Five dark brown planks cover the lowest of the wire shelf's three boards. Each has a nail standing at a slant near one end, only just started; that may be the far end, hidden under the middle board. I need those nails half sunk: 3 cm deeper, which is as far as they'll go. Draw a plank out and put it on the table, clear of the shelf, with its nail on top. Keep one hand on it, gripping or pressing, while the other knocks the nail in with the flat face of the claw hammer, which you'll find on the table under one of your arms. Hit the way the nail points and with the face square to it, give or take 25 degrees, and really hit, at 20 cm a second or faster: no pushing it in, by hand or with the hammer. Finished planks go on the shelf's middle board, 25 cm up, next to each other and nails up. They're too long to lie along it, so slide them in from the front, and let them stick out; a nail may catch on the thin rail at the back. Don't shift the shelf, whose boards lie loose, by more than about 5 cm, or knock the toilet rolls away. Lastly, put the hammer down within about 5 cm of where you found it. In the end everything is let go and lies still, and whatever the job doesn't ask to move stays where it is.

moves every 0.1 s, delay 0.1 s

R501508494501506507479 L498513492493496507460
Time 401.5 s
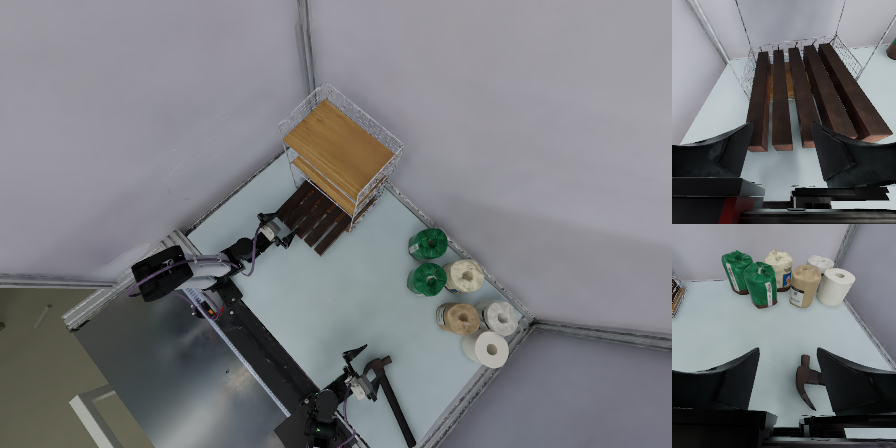C575 R529738212582514555556493417087 L456753326570510571571508430086

R502515488503512513479 L497527485486491515460
R504518483505519521485 L508522470481490518472
R505513481509525525500 L519508463480489517500
R506504483512528527500 L527499457479490515500
R506502483513530528500 L526499455478490515500
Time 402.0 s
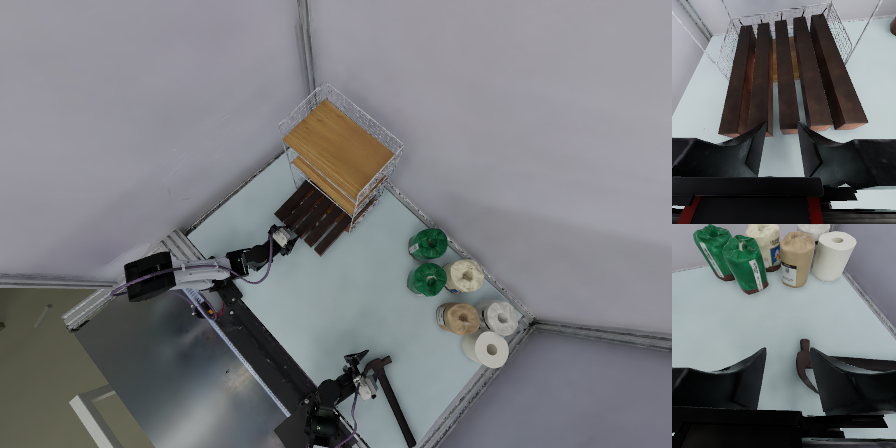C575 R529745209585530544545503411066 L463756316566529569571507430046

R506504482512531528500 L527499458480491514500
R503505483512530528500 L529499459481492513500
R501504485512529528500 L527502474487494509500
R499504487512528529500 L526503487491496504500
R499504488512528529500 L515510503496496502500
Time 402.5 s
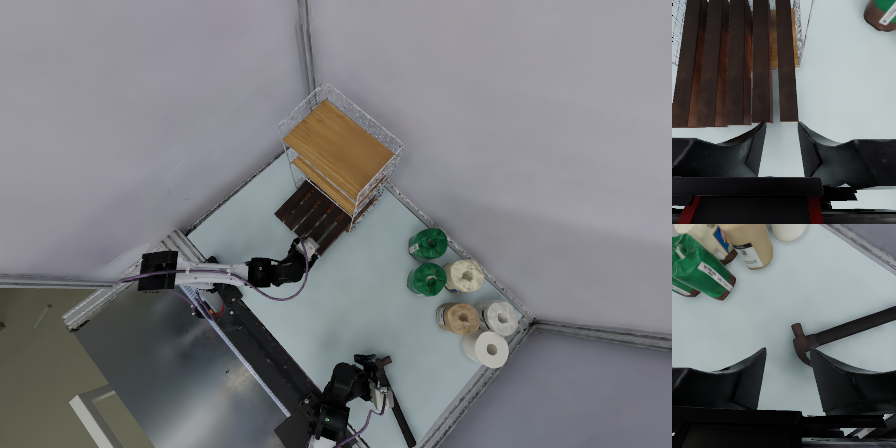C575 R533749203582555518506522403066 L479753299560551562572500431046

R498504490512527529500 L511513509498497501500
R497504491511527529500 L509505509
R497503492511526529500 L510497507499498497500
R497502493511526529500 L510492503500499495500
R496502492511526529500 L510491502500499495500
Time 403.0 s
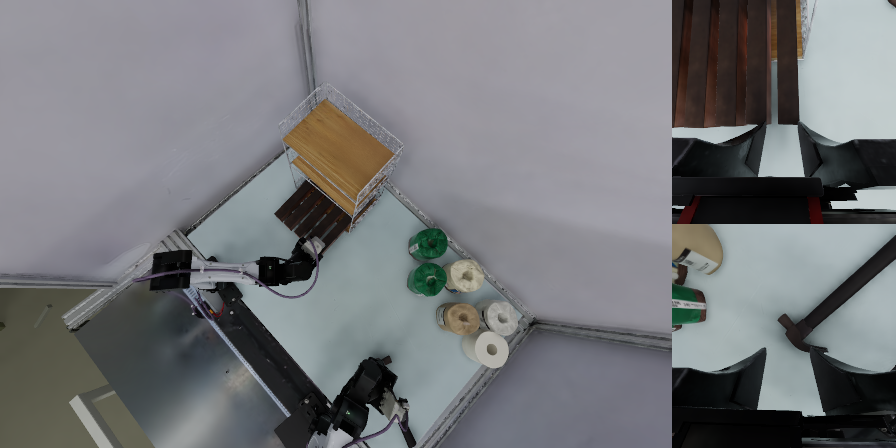C575 R535752198561579500464527411066 L480759301555556562574503432046

R496501493511526529500 L510491502500499495500
R496501494511525528500 L509492502500499496500
R497501494511525528500 L508492502500499496500
R497500494511525528500 L507492502500499497500
R500500494510525528500 L505494501
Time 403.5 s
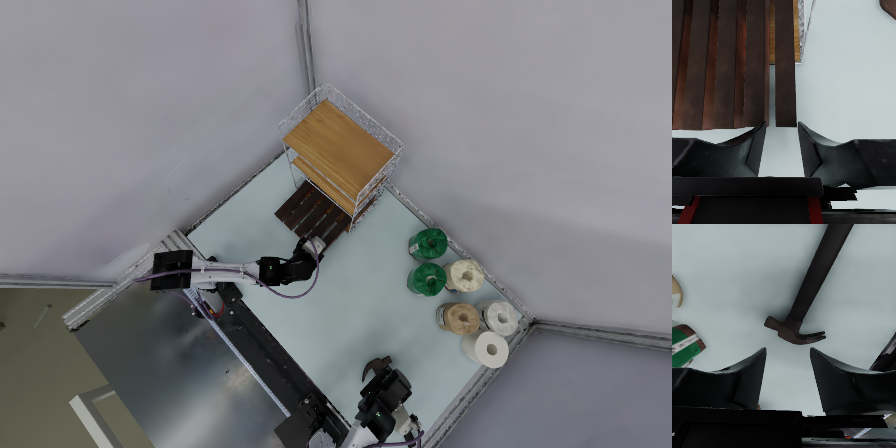C575 R536756193530595494429518432066 L482758301556554562574502432046

R501499493510525527500 L502497501
R503499494508521521500
R503498493506516516500 L498501501
R501495498503510509500 L498501501
R500492501502505505500 L498501501
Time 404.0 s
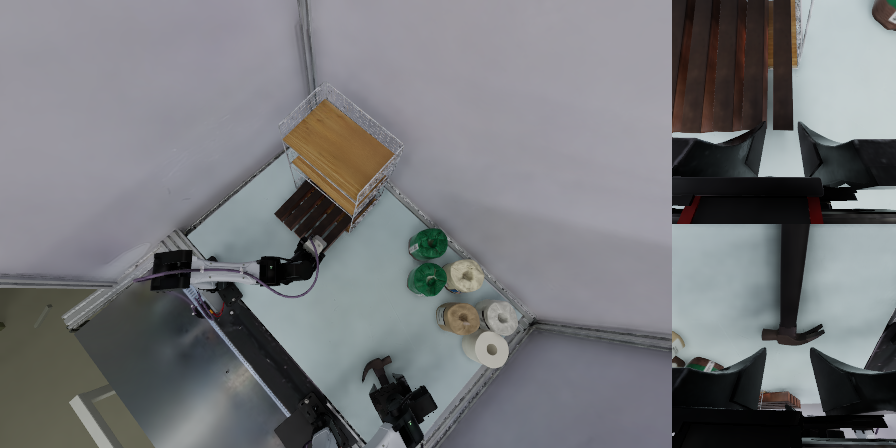C575 R539760189503600498411502455066 L483756301557553563574500433046

R499491502501503503500 L498501500
R499491501501502502500
R499492501 L498501500
R499492500
R499493500
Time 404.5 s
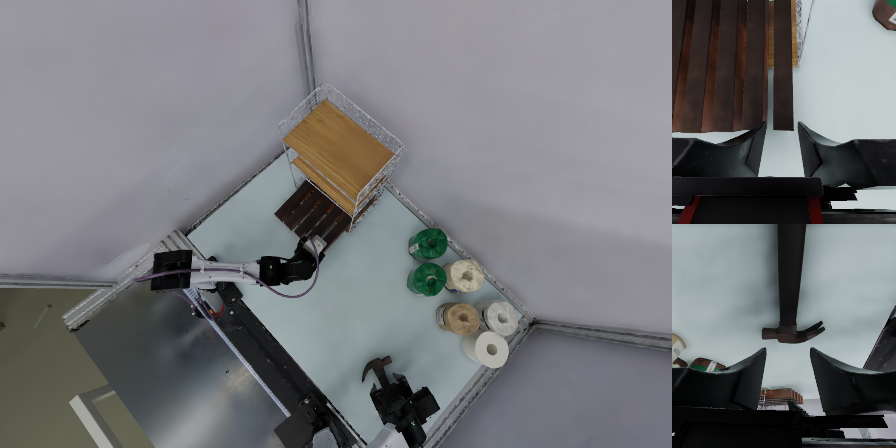C575 R539759190501600500410501457066 L483756301557553563574500433046

R499496499 L498501500
R498499499
hold
hold
hold
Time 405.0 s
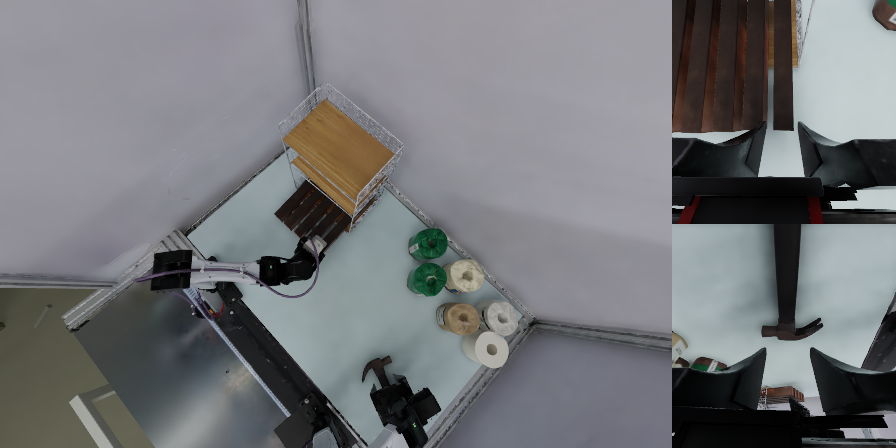C575 R539758189499600500409499458066 L483756301557553563574500433046

hold
hold
R506512502501500498500 L503506501500501499500
R512523503502501495500 L507510502500501497500
R511537501502501496500 L509517503500501498500
R506547498 L508524504
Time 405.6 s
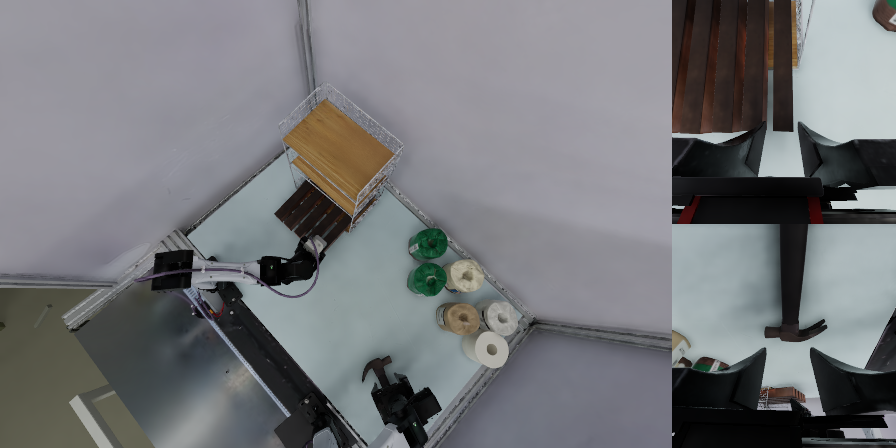C575 R540760190501600501409501459066 L484757301557553563575499433046

R503544497500501499484 L511521509500502501500
R502537499500500499484 L515514515
R500530499500500499489 L520505520
R496529497500500501500 L527497521500502498500
R494522497 L534493520500501496492
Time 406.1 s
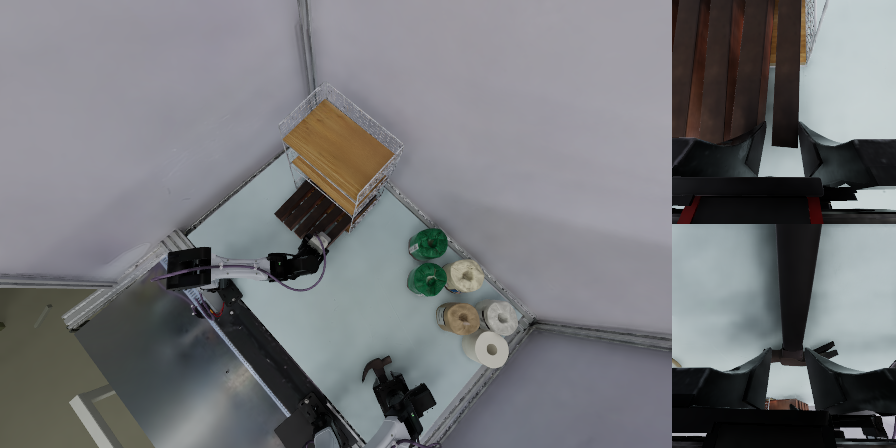C575 R541773189500600500408500460051 L485765307553555564576503435046

R495515497 L536493519500499496492
R497509499 L532499514500500496494
R497507498 L528504511500500496500
R495507498 L518509505500501497500
R494507497 L513511502500502498500
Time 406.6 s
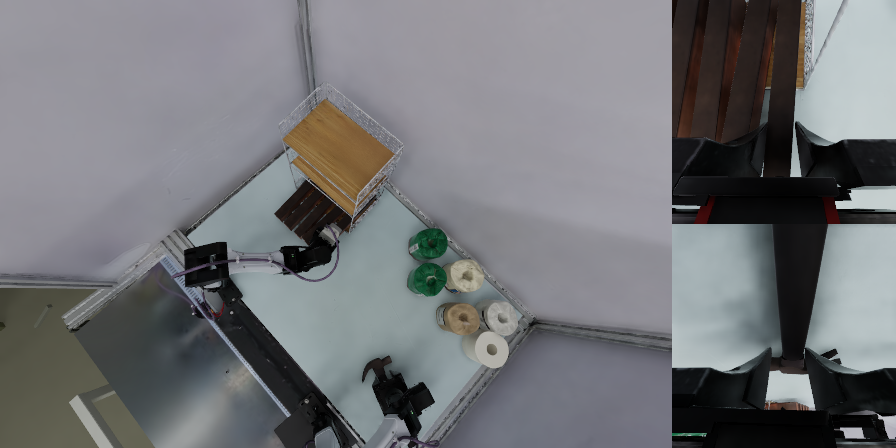C575 R541776189500600500408500460051 L494766313551555566578502438039

R494506497 L510505501500502497500
R497503498 L510500501500502496500
R499501500 L509498500500502496500
L508498500500502497500
L507499500500502498500
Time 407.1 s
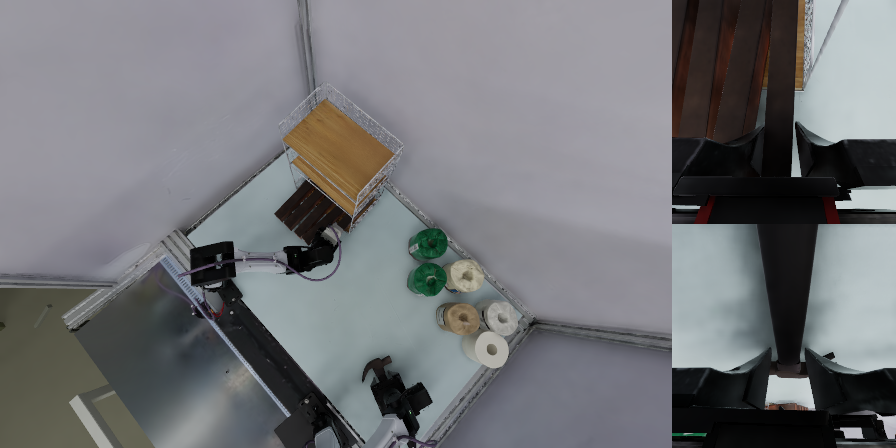C575 R540778188499600500408499461051 L496769313551555566578502438039

L506499500500502498500
L506500500
L505499500
L504499499
L503499499
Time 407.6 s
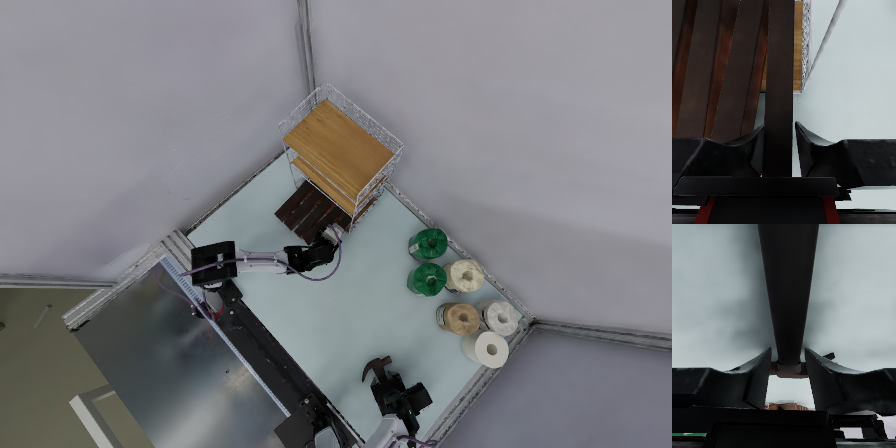C575 R540778188499600500408499461051 L497769314553554566578501437039

L502499499
hold
hold
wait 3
R500500500500499500460 L501499499500500500461
R500500499500499500460 L501499500500500500461
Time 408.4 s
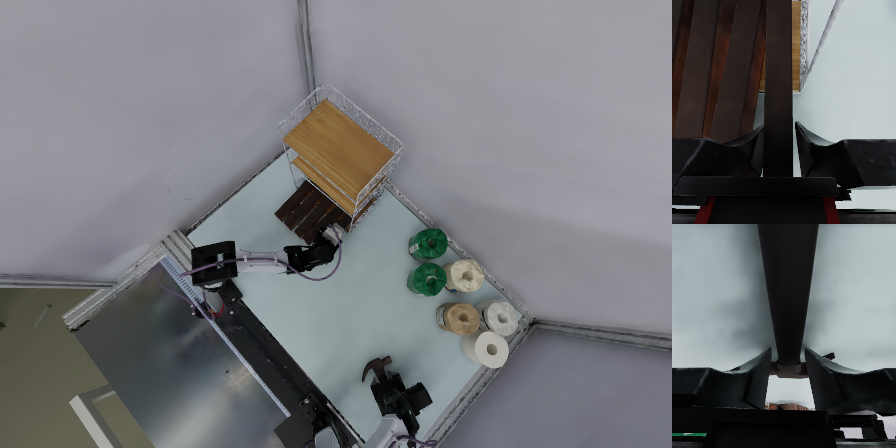C575 R540778188499600500408499461045 L497769314553554565577501437036

R500500500500499500462 L500499500500500500467
R501500500500500499469 L500499500500500500467
R501500500500500499469 L500499500500500500467
R501500500500500499469
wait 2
R497494500499500501490 L499495500501500499490
R493489500498501502490 L499489501502500499490
R489481502498502502490 L497484500503499498490
R485473504498502503490 L494478498504499498490
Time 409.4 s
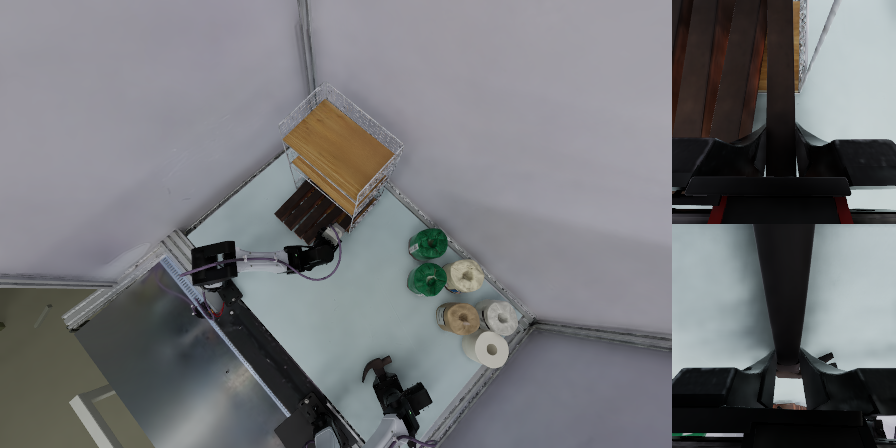C575 R539778188498600500408498460033 L497769313554554565577500436034

R482463510499499502490 L487474492504498497490
R484454516501497500490 L479470486504496497490
R492452521503485495490 L465473471505495496490
R498453522505475491490 L454476461505493494490
R502461518506460489490 L445481455505491494490
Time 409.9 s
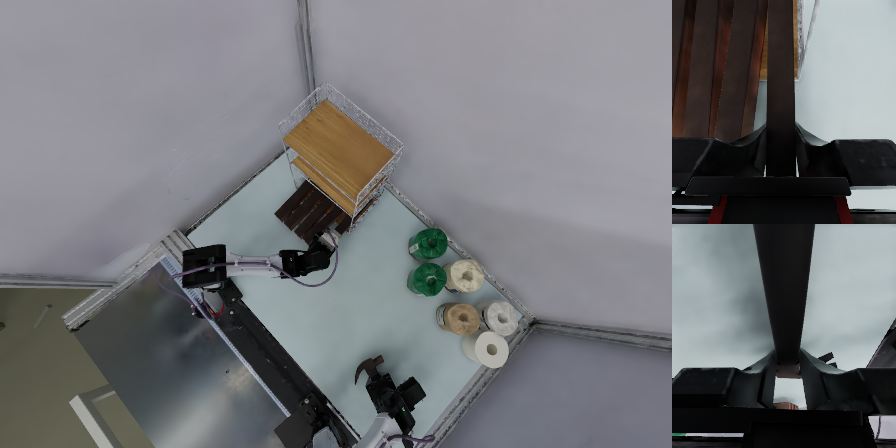C575 R532770190497600495412495453033 L491766306553556564575503434034

R502467514506447488490 L442483456505490493490
R503470512505439487490 L443483459505489493490
R504470513506434485490 L442485461506489493490
R507469516507433484490 L449486458505497493490
R509467518508432483490 L456487454505505494490
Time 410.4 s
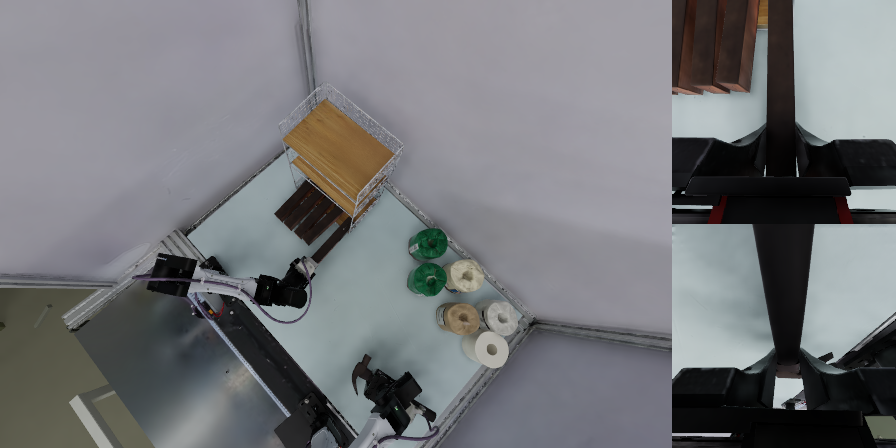C575 R529764192506600499455502411033 L473764283555555563575503433034

R510467521507432482490 L474487465504522494490
R509467524508432481490 L492484476504534492490
R508467527507432481490 L497487495504538493490
R508466530507433480490 L502487498504541493490
R508466532507433479490 L506488492503544492490
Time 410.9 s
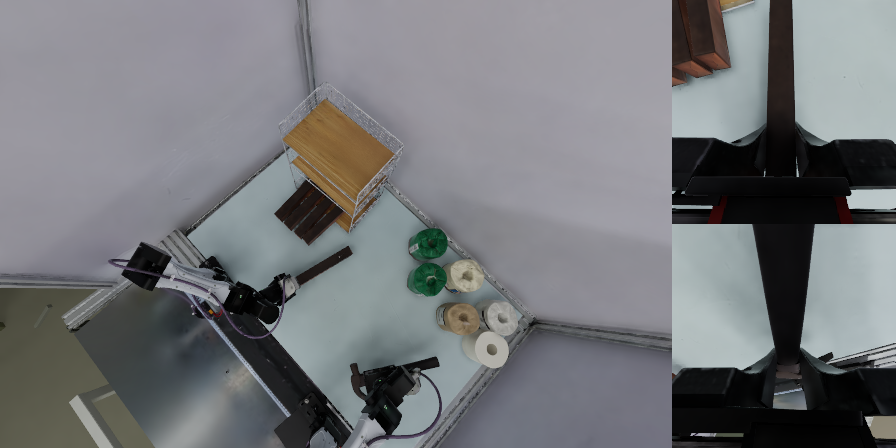C575 R528760195515599509532504405033 L462764271572556541548502412034

R509465535507433478490 L506490488502546492490
R508464537507434477490 L506489484501548491490
R507463539508434477490 L506486482499549489490
R503461542509435476490 L506484480499550488490
R500459545511435475490 L504484479499550487490
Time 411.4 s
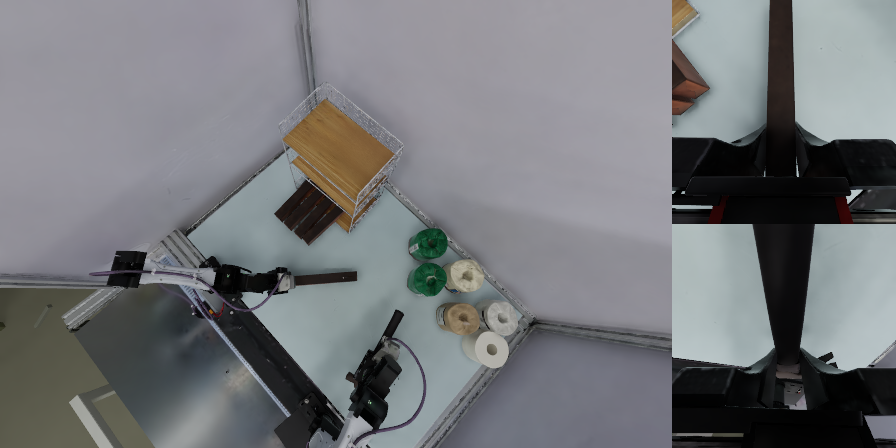C575 R524756201516596521590495457033 L460765272581558503504499400034

R494457550512435474490 L503485479499551487490
R489455554514435474490 L501487479499551488490
R484455556515436474490 L499487480498551489490
R481454557516436474490 L498483480498551489490
R475451557519437475490 L495483479496551489490
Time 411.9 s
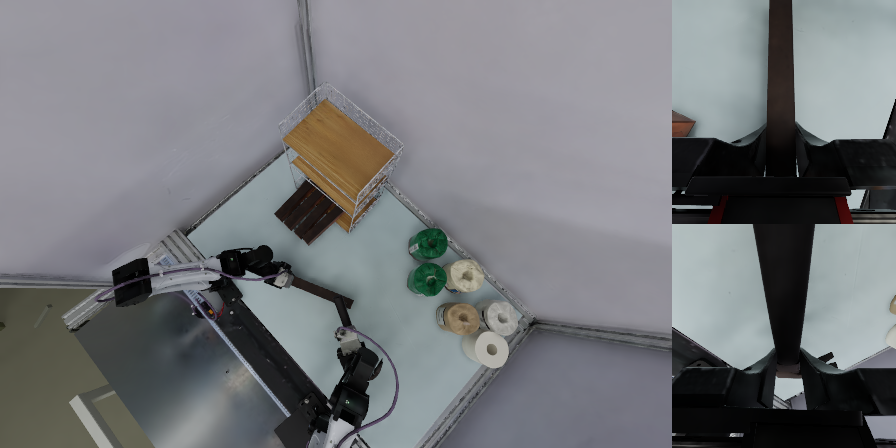C575 R516751211511593535592477533033 L459766272574557464459496409034

R470449557520438475490 L492483479495550489490
R463447555523441478490 L494483480494546490490
R457446552524444480490 L495482482493543491490
R453445548526449483490 L498488483492532492490
R451444545527453485490 L500495486492521493490
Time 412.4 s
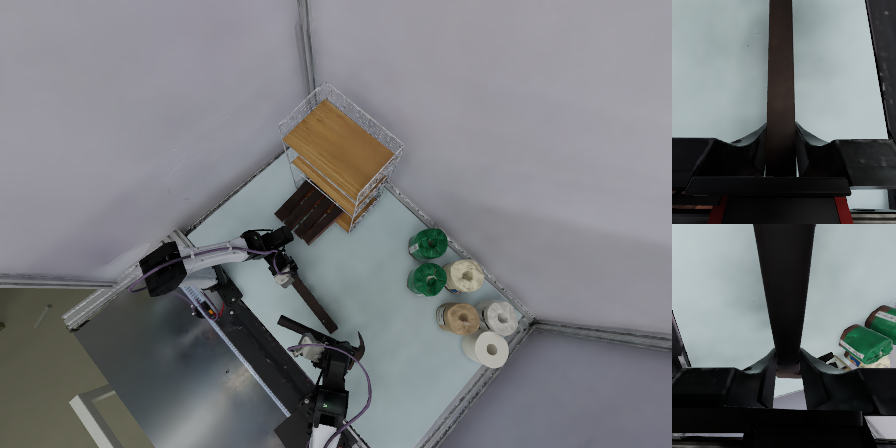C575 R500746220496590544542462582033 L461765274548558435420499440034

R448443542528456488490 L497501484491511495490
R447443540529458490490 L496505485492505497490
R445442538529459491490 L496509487492502499490
R443440538530460493490 L494514487493501501490
R443439538531462495490 L490519485493501503490
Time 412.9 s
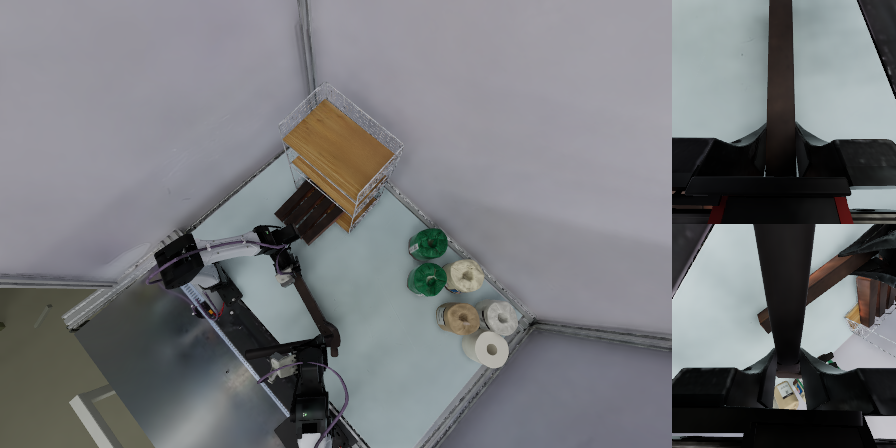C575 R482742224481587546491452587033 L464767274544556429414504450034

R443437539531465497490 L485522484493501505490
R454444540530474500490 L484518485494501506490
R464452539528482502490 L484513486494501506490
R477466535524489504490 L484509486495501506490
R485478530519494504490 L484507486495501506490
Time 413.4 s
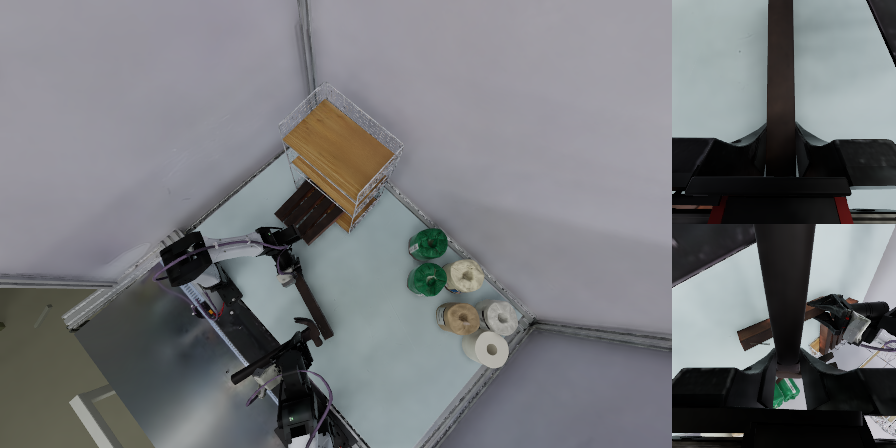C575 R468739227469583546461444573033 L464771273544554429414504450034

R487480526517496504490 L484507486495501506490
R488476524516496504490 L484507486495501506490
R487467527517497504490 L484507486495501506490
R487463529518497505490 L485507487495501506490
R487464528518497505490 L486507488495501506490
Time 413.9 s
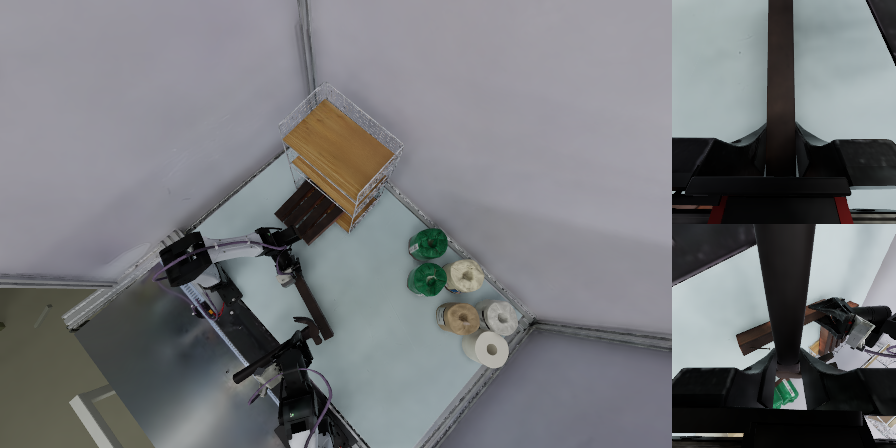C575 R467742227469583546459445573033 L464771273545554429414505450034

R487464528518497505490 L486507489495501507490
R488465527517497504490 L486507490496501507490
R489467524516497504490 L486507491497500507490
R492470521513498504490 L487506492497500507490
R494474517511499503490 L488507493498500507490
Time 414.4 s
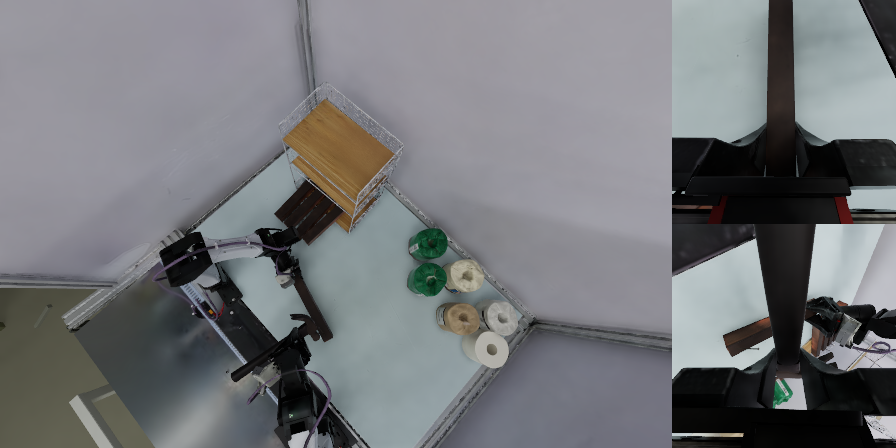C575 R465739230466579550459439568033 L464771271544552427413504450034

R496481513508499502490 L489506496499500506490
R498490507505500501490 L489506496499500506490
R500498502 L490506497499500506490
L490506497499500506490
R501502499 L490506497499500506490
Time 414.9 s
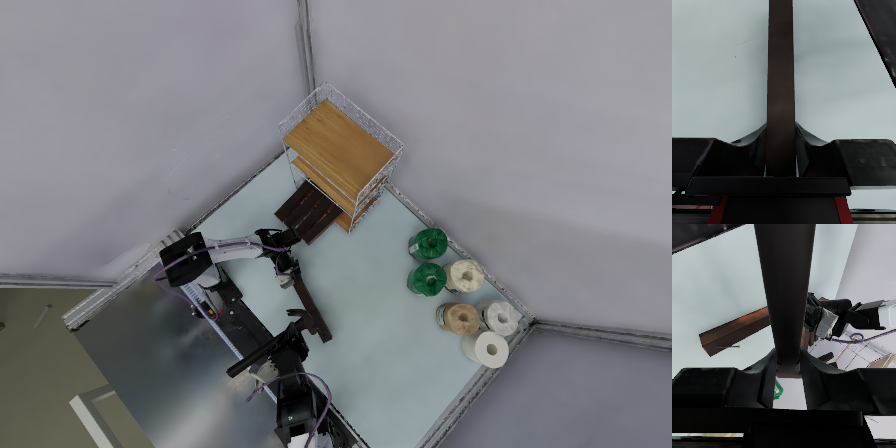C575 R464733234464574557459433562033 L463771271544552427413503450034

R501502499 L490506497499500506490
R492508514 L490506497499500506490
R484514528 L490506497499500506490
R479518538 L490506497499500506490
R480517541 L490506497499500506490
R490505529502504501490 L490506497499500506490
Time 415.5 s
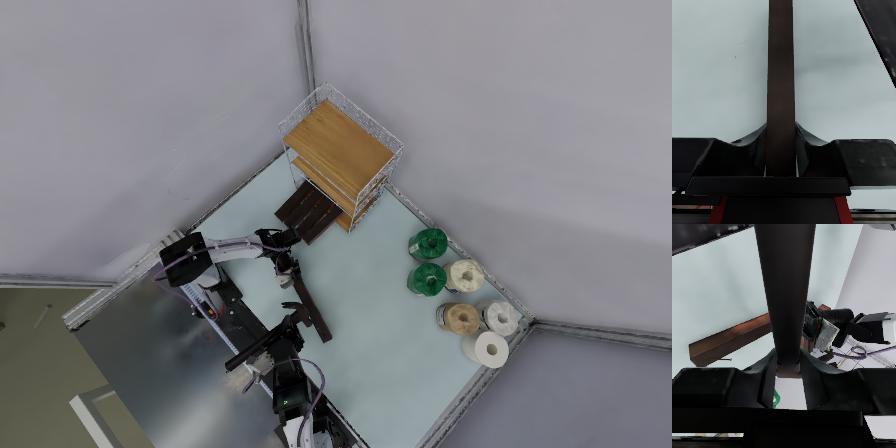C575 R459739240463576553457435562033 L463771271544552426413503450034

R497495519504504501490 L490506497499500506490
R524527480504504501490 L490506497499500506490
R548565446503504501490 L490506497499500506490
R533545461500503500490 L490506497499500506490
R508508493496503498490 L490506497499500506490
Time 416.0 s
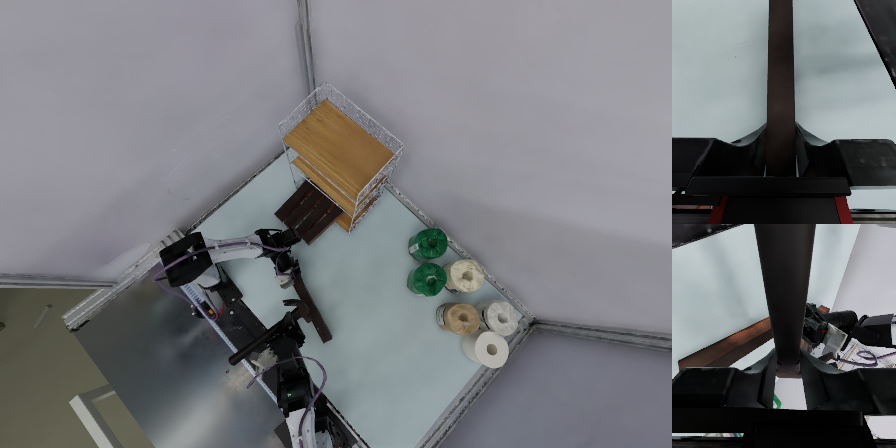C575 R462749238462572558459430559033 L463771270544551426413503450034

R478465533 L490506499500500505490
R472459540 L493506502501499504490
R485473524499503500490 L493505502501499504490
R500494506495505499490 L493505502501499504490
R532549463492505498490 L493505502501499504490
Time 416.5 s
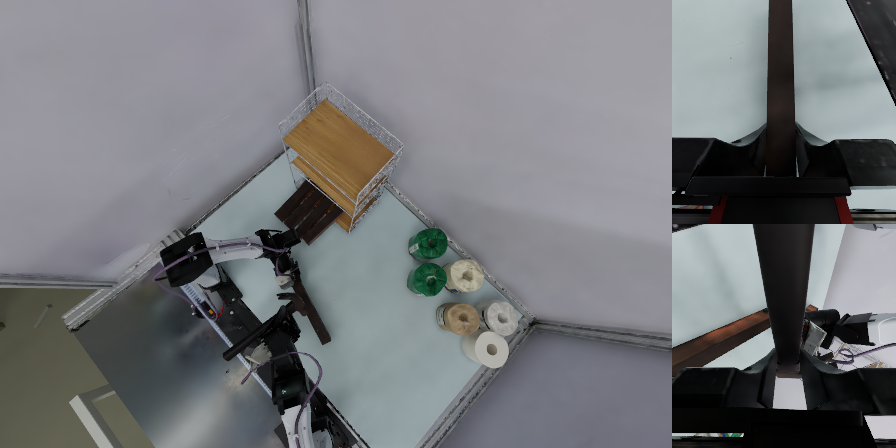C575 R456737247460569561458427554033 L463772269543551425413500451034

R556592430491505497490 L493505502501499504490
R538565450492504498490 L494505503501499503490
R508515489492503497490 L494505503501499503490
R482462523497501500490 L494505504502499503490
R483453521497502500490 L496505505503499503490
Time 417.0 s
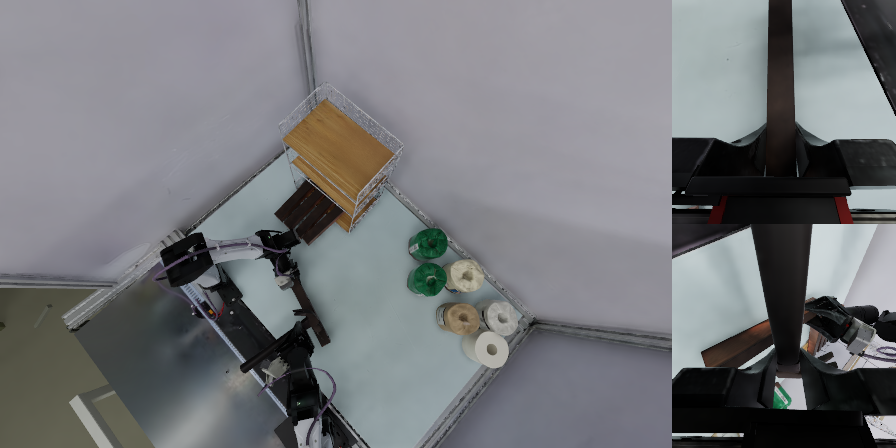C575 R465751235462573558458431559033 L462772268542550424413499451034

R504462494498504500490 L496505505503499503490
R522480469494505498490 L496505505503499502490
R524501464491505497490 L496505505503499502490
R520509471491504498490 L496505505503499502490
R512514484492503498490 L496505505503499502490
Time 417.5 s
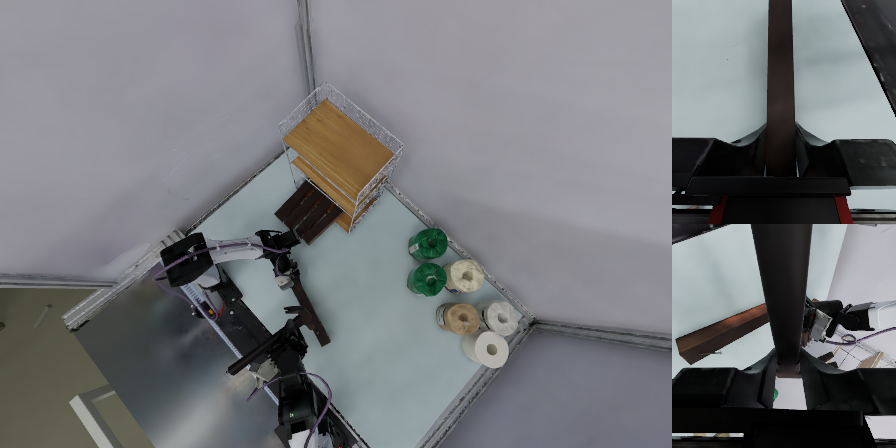C575 R463734236461569561459428556033 L462772268542550424413499451034

R508517490492502498490 L496504505503499502490
R506516492493502498490 L496504505502499502490
R506514493494502499490 L496504505502499502490
R506513495495502499490 L496504505502499502490
R505511496496502499490 L496505505503499502490
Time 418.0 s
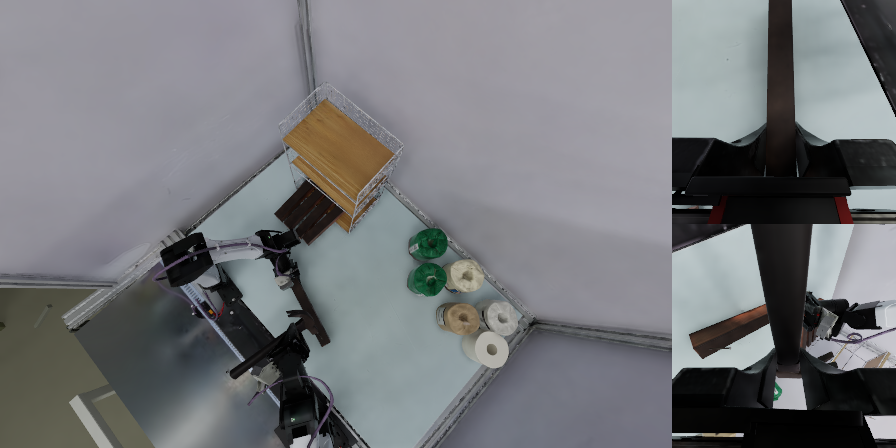C575 R464735234462572559459430559033 L462772268542550424413499451034

R503509497497501499490 L496505505503499503490
R501509497 L496505505503499503490
R501507498 L496505505503499502490
R501505499 L496505505503499502490
L496504505502499502490
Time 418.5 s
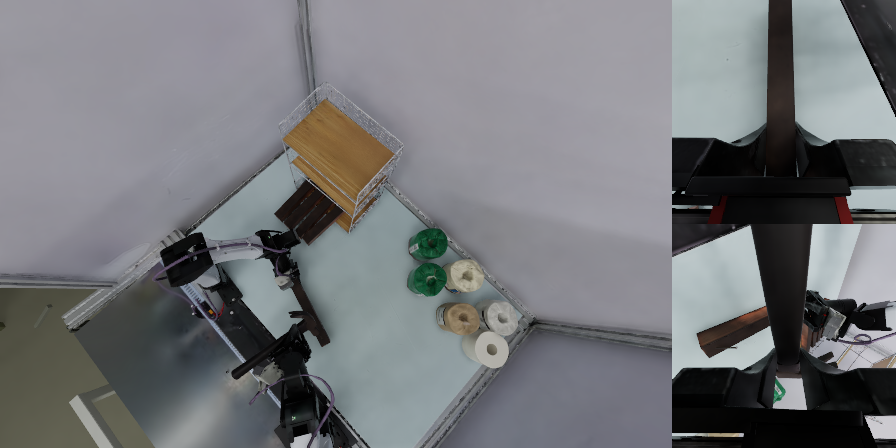C575 R465737232463574557459432561033 L462772268542550424413499451034

L496505505503499502490
L496505505503499502490
L496505505503499503490
R489502512 L500504504502499500490
R478505523 L503504504502499499490
R473506530 L503504504
R469498533503500502490 L503505505
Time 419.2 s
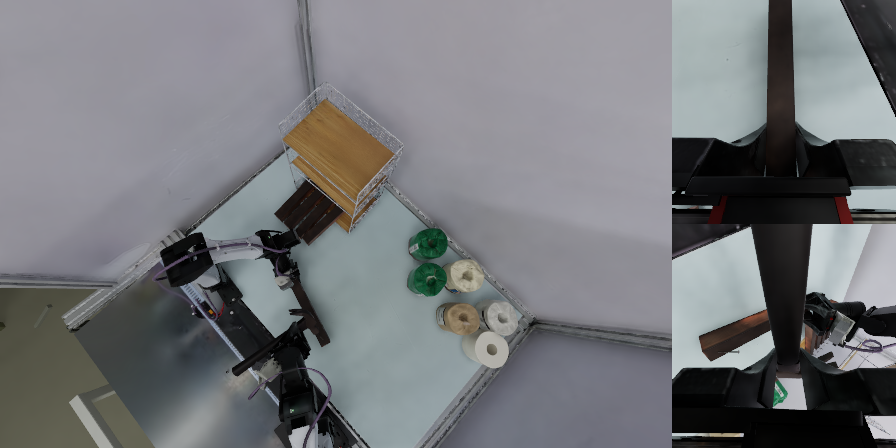C575 R464743234465577553458437565033 L462772268542550424413499451034

R478483528507501503490 L503505506
R486471525510502504490 L503505506
R513503489511502504490 L503505506
R537543453510501503490 L503505505
R523525468507500502490 L503505506
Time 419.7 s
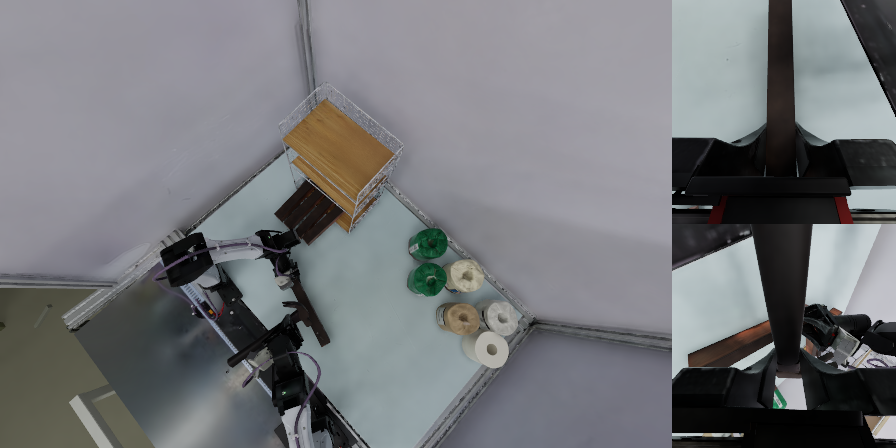C575 R460749237464576554458436564033 L462772268542550424413499451034

R499488501 L503505506
R477458536 L502504507503499499490
R470447547 L502505508503499499490
R477452532505500502490 L502505508504499499490
R487463516505501502490 L502505508504499499490
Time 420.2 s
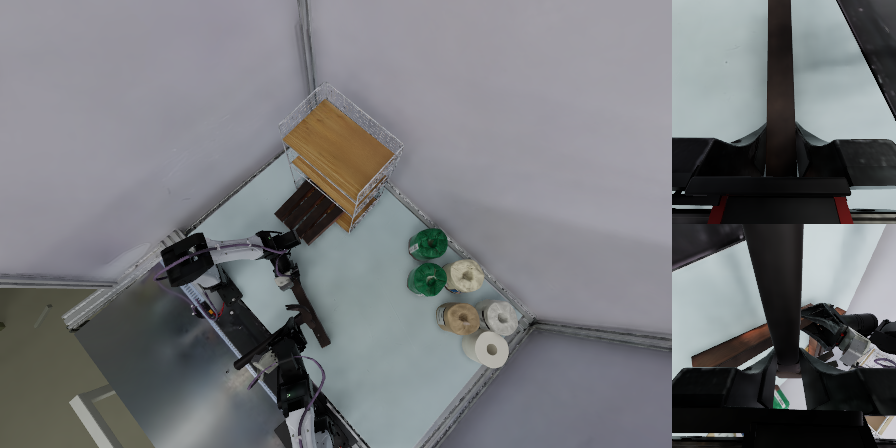C575 R460749238464576554458435563033 L462772267541549423412499452034

R519518473 L502505508504499499490
R543564437 L502505508504499499490
R527539458 L502505508504499499490
R499492498 L502505508504499499490
R476456536 L502505510505498500490
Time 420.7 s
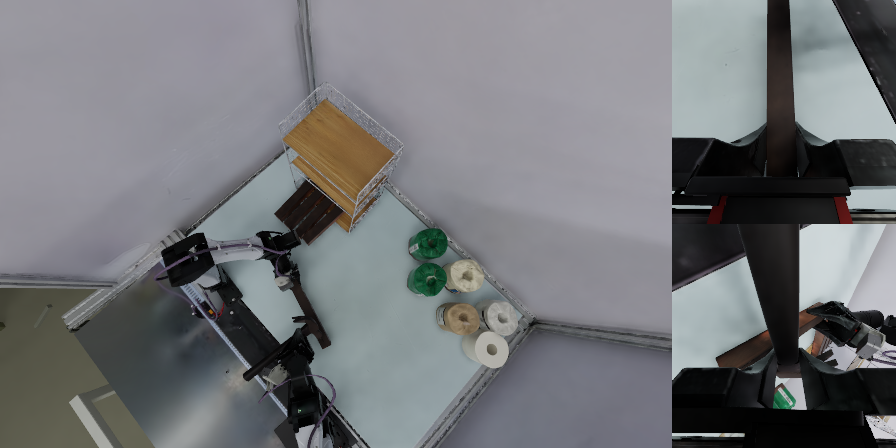C575 R466756228463573558459432560031 L462771267541548422412498452034

R470449544499501501472 L502504510505498499490
R478455529503500502472 L502504510505498499490
R488466516504501502472 L502504510505498499490
R519519473 L502504510505498499490
R543566436 L502504510505498499490
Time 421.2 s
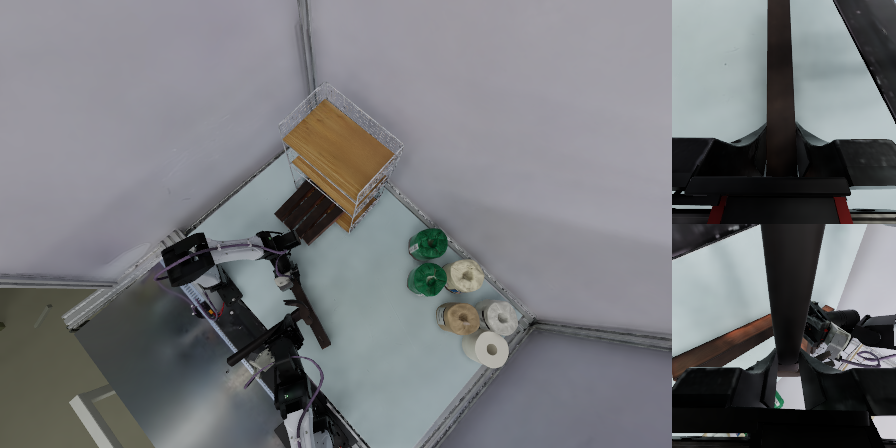C575 R459745240463574557459432561030 L462772267541548422412498452034

R527541457 L502504510504498500490
R498492498 L503504510504498499490
R479453527497501500490 L502504511505498500490
R477439530 L503504510505498500490
R492436506504501502490 L503504508505499500490
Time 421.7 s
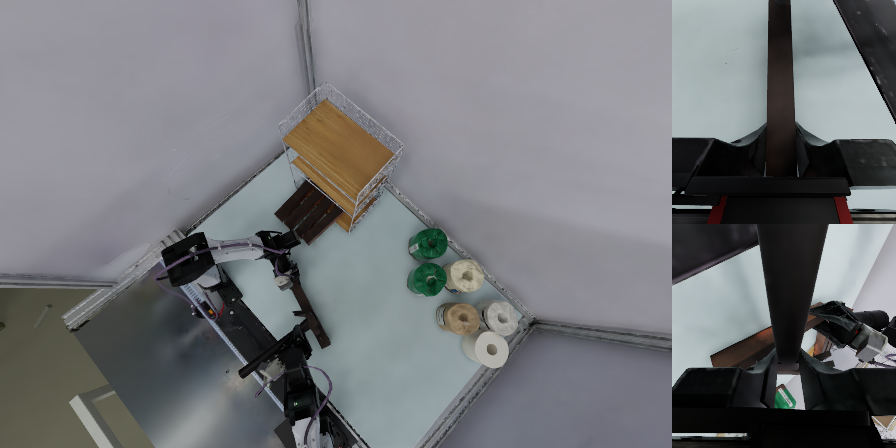C575 R464754232464576554458435564029 L462772267542547422412498452034

R508443486504501501490 L503504508505499500490
R511467479 L503504508505499500490
R509482481 L503504508505499500490
R503488492 L503504508505499500490
R499487500 L503504508505499500490
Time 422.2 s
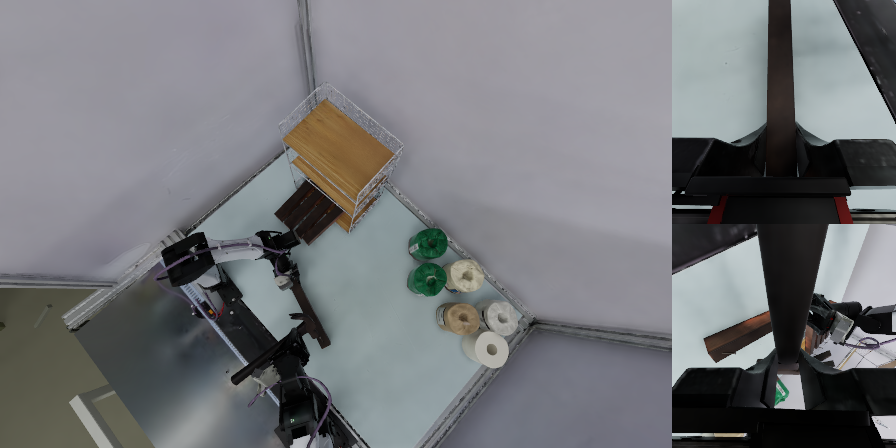C575 R464741229465575555459434563029 L462772267542547422412498452034

R498483503503499501490 L503504508505499500490
R498482505504499501490 L503504508505499500490
R498482505504499502490 L503504508505499500490
R498486505504499501490 L503504508505499500490
R498492502 L503504508505499500490
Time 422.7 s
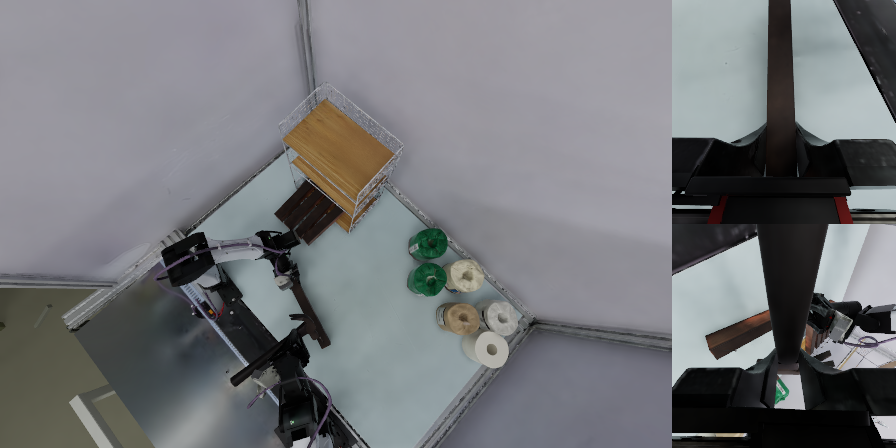C575 R465739229465575556459434563029 L462772267542547422412498452034

R498498500 L503504508505499500490
R498499499 L503504508505499500490
L503504508505499500490
R492504509 L502504504503499500490
R486509520 L501504500500500500490
R483512526 L501504500
R481513530 L501504501
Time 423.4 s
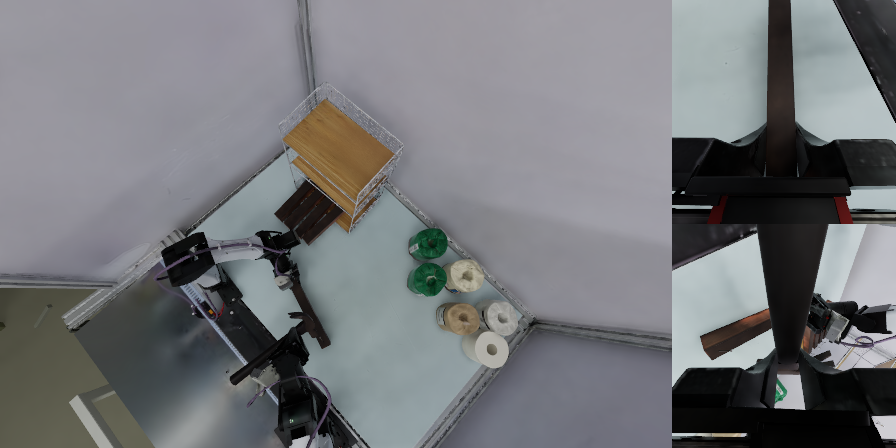C575 R463739231464575555458434563029 L462772267542547422412498452034

R488505523503502501490 L501504501
R494497517504503502490 L501504501
R520529482505504502490 L501504501
R543566448504504501490 L501504501
R528547464501503501490 L501504501
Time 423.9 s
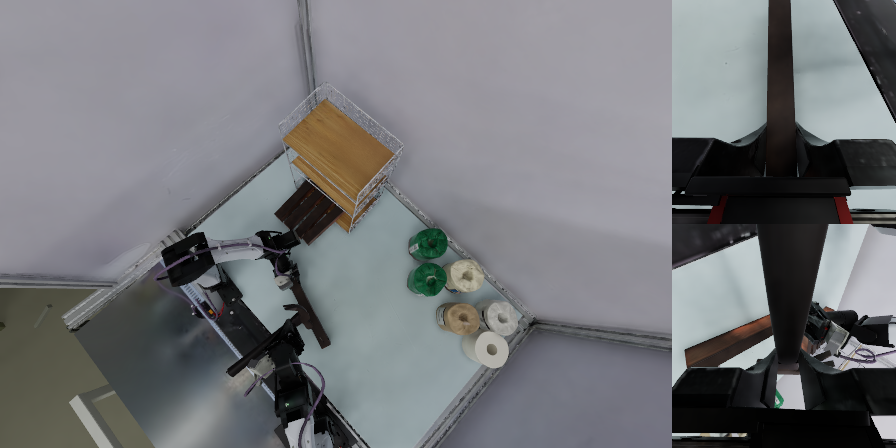C575 R461745234462573557458432560029 L462772267542547422412498452034

R503511496496502499490 L501504501
R472467537 L501504501
R466459545 L501504501
R481471528 L501504501
R495487511499505500490 L501504501
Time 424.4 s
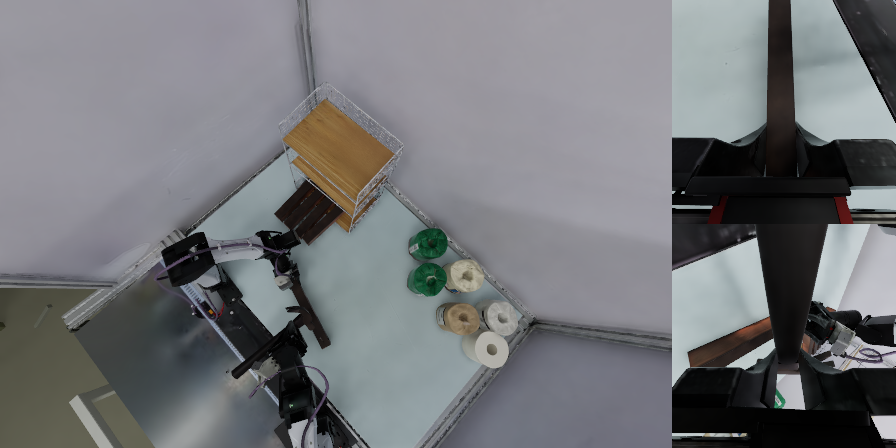C575 R460743236461572557457431559029 L462772267542547422412498452034

R524542469496505498490 L501504501
R547586436494505498490 L501504501
R532563454494504498490 L501504501
R506518490494503498490 L501504501
R478461528 L501504501
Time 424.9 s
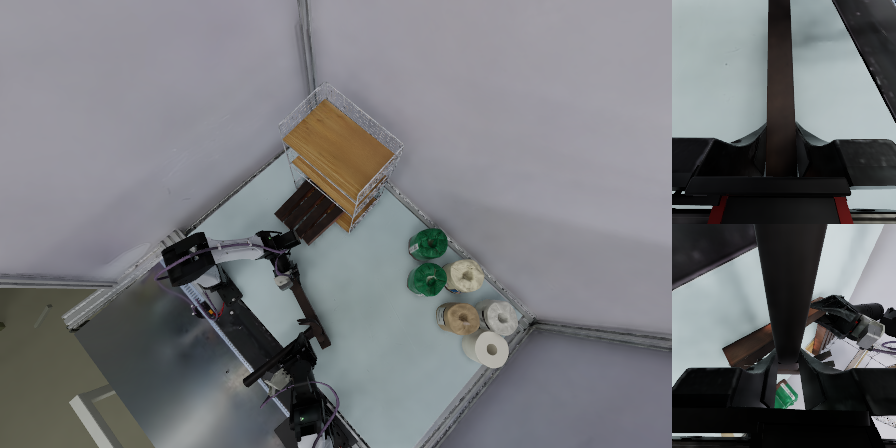C575 R469754225464573558459431560029 L462772267542547422412498452034

R475446531 L501504502
R495451505 L501504501
R513465482498504500490 L501504501
R517494474494504498490 L501504501
R515511475491503497490 L501504501
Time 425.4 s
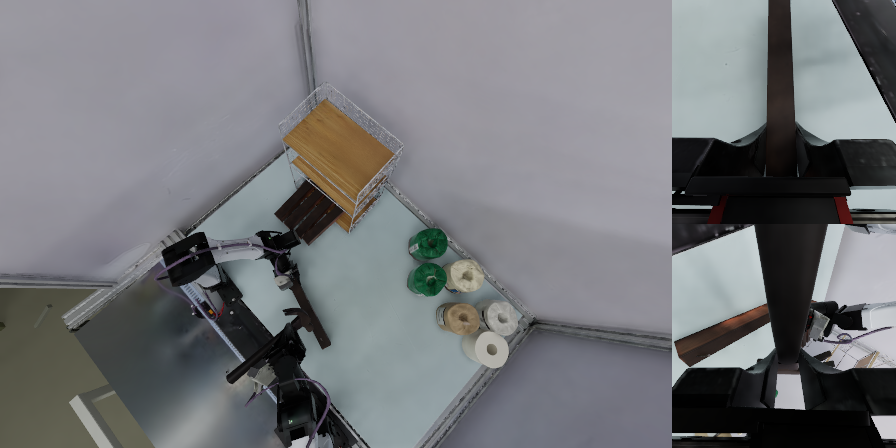C575 R462733233460569561459427555029 L462772267542547422412498452034

R508514487492503498490 L501504501
R504512495494502498490 L501504501
R503509499497502499490 L501504502
R503507500498502499490 L501504501
R503507501 L501504501
